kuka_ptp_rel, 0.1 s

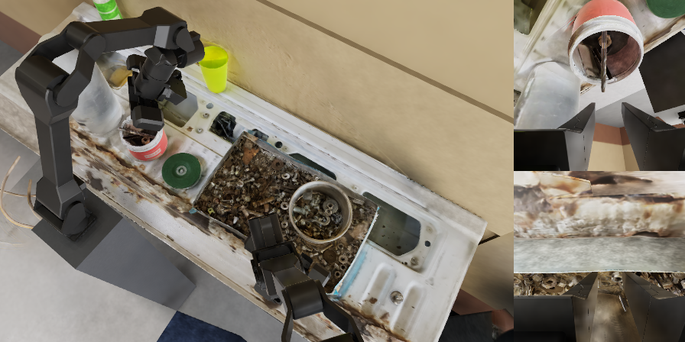R joints 52 110 39 -2 20 -132, 242 -98 27, 44 0 -90, -2 100 -1, 24. L joints 1 117 83 -84 -20 36, 264 375 157, -45 34 -82, -64 -76 4, 25. Camera 42 -146 914, 33 24 -91, 60 -80 0

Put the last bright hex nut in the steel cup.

R: PTP_REL {A1 -0.04, A2 0.46, A3 0.03, A4 0.26, A5 -0.18, A6 0.07}
R: GRIP(24.3)
L: GRIP(25.9)
